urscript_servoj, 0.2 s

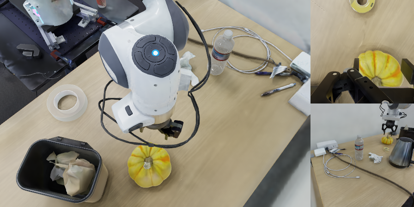R joints -10 36 -3 -93 2 129 52, 675 -146 120, -1 1 -100, 91 41 0, 68. Camera 825 -312 743, -30 34 -89, 75 66 0
servoj([-0.1730, 0.6285, -0.0461, -1.6231, 0.0432, 2.2590, 0.9027])
rq_move(59)

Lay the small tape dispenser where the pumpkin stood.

servoj([-0.0632, 0.4956, -0.0619, -1.9331, 0.0415, 2.4320, 1.1175])
rq_move(0)
